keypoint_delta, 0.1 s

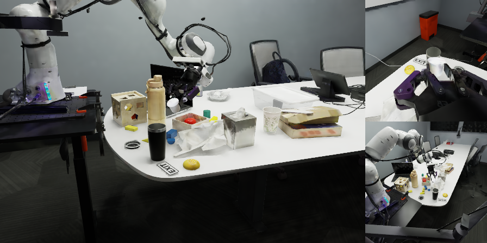R -28 357 1166, -43 55 -72, -84 4 53, 45. Camera 559, 0 35 94, 100 0 0

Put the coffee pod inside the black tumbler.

R497491500462499522529494479
